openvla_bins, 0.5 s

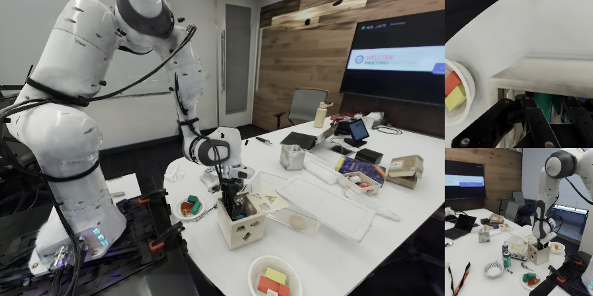R 34 269 675, 3 99 12, -33 -11 94, 27. Camera 649, 0 -90 -44

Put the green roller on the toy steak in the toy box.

128 129 128 128 128 128 0
